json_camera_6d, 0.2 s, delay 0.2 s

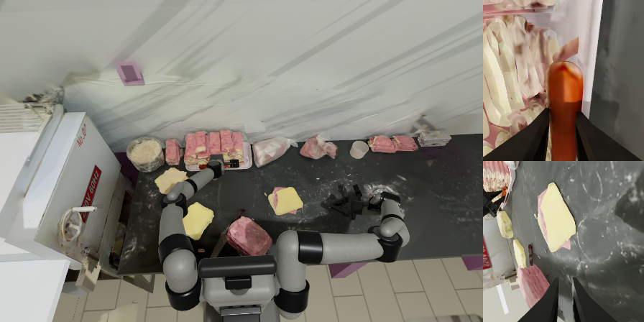R 404 198 1160, -74 3 68, 52 67 54, 12. L -122 26 1377, -1 10 100, 5 99 -10, 22. Camera 1180, -1 -57 -82
{"right": {"position": [0.404, 0.198, 1.160], "rotation": [0.436, -0.746, 0.503, 0.518, 0.666, 0.538], "gripper": 0.012}, "left": {"position": [-0.122, 0.026, 1.377], "rotation": [0.999, -0.048, 0.011, 0.049, 0.994, -0.097], "gripper": 0.022}}

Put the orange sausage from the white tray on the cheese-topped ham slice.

{"right": {"position": [0.404, 0.198, 1.160], "rotation": [0.436, -0.746, 0.504, 0.517, 0.666, 0.537], "gripper": 0.012}, "left": {"position": [-0.108, 0.024, 1.376], "rotation": [0.999, -0.049, 0.012, 0.050, 0.996, -0.079], "gripper": 0.018}}
